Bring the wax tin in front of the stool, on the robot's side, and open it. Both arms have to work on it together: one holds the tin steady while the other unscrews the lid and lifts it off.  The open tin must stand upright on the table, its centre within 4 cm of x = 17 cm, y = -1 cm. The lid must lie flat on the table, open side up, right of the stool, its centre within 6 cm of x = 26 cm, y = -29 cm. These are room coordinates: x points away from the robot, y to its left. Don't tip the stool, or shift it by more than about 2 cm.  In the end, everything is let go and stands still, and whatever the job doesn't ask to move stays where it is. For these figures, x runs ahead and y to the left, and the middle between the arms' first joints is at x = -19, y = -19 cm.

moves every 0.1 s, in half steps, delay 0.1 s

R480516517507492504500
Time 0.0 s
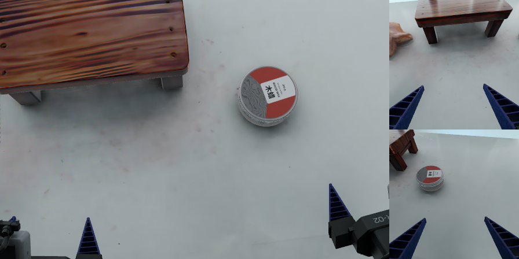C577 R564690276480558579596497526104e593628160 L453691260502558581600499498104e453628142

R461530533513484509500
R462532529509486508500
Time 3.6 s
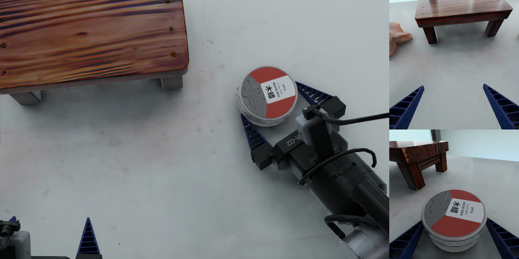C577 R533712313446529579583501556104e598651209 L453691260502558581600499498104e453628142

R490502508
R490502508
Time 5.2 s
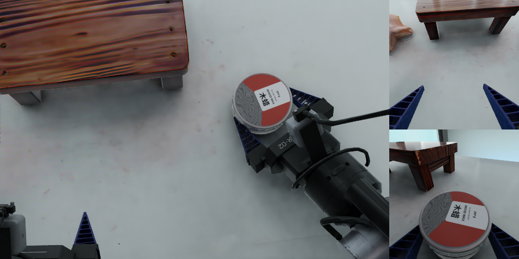C577 R526708308440529574578501563093e601649208 L450691264500567574600497503104e453635148

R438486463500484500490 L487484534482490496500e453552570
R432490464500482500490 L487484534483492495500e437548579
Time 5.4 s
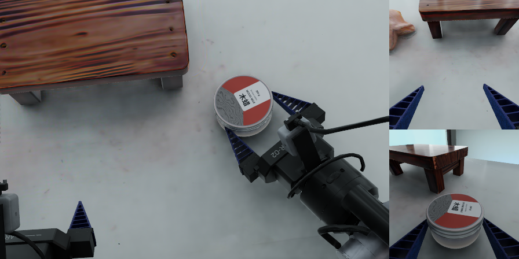C577 R521707304436530571575502567073e601649208 L449690266498572569600495508104e450641155

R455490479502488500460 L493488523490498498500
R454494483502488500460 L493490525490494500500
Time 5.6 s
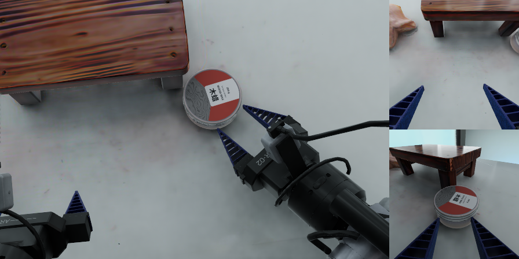C577 R515706301433529568571502570044e601649209 L448689269498575566599494509104e446645162

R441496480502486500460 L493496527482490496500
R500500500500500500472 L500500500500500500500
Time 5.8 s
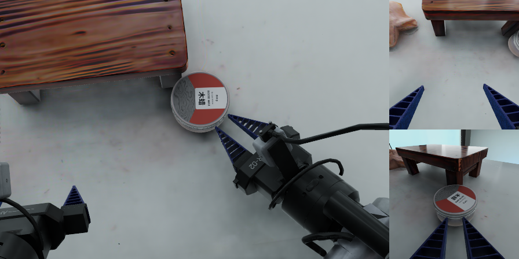C577 R510706299430529565568502573010e600650210 L447689271497580560599494513104e445648166

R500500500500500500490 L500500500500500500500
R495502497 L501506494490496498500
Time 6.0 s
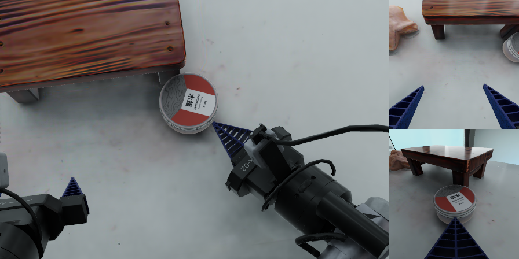C577 R511706299431530566569502572000e600650211 L447690269497580560599494513104e445649169

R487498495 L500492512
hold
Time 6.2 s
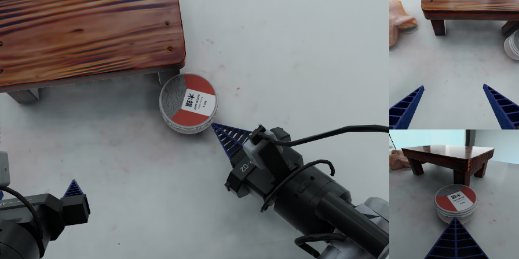C577 R509706299430529565568502573000e600650211 L448689271497580560599494513104e445649170

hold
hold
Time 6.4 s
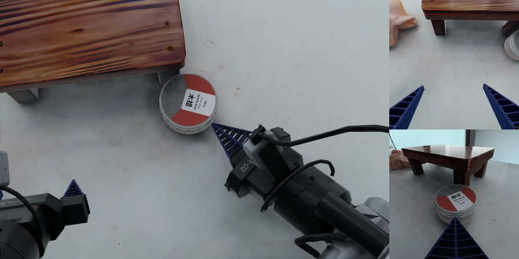C577 R509706299430529565568502573000e600650211 L447689271497580560599494513104e445649170

R502502500500498500540
R504502501500496498540
R506502501502496500540
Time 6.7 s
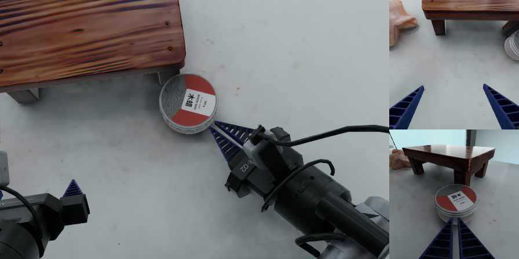C577 R510706299429530564567501574030e601649212 L447689271496580560599494514104e445649170

R504502501500498500540
R504506499498498500540
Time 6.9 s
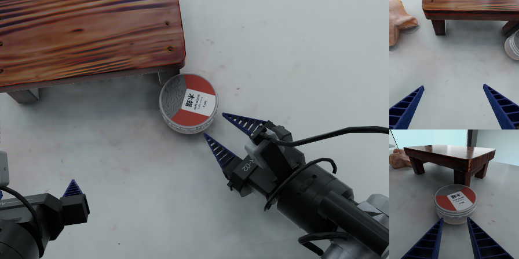C577 R510707299428529563566500575059e602649213 L447689271496580560599494514104e445649170

R504502501500498500534
R506502501500496500517
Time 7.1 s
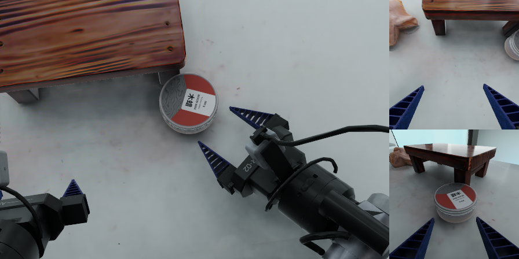C577 R511707299428530563566500575087e602649214 L447689271497580560599494514104e445649170

R504504501500496502506
R504502501500498502511
